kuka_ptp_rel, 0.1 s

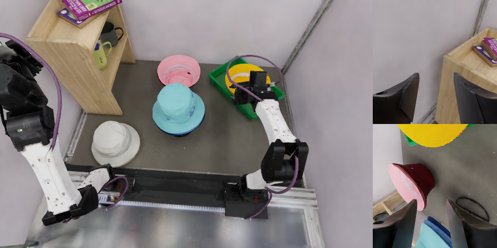R joints 5 86 71 -31 -3 82, 416 -228 206, 68 12 -72, -70 -18 -69, 43. L joints 20 56 99 -30 -21 -1, 216 451 570, 73 66 19, 66 -75 9, 50. Camera -164 -47 958, 47 3 -88, 7 -100 0

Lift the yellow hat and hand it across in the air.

R: PTP_REL {A1 -1.80, A2 0.74, A3 -0.13, A4 -0.32, A5 0.60, A6 1.60}
R: GRIP(43.5)
L: GRIP(50.3)
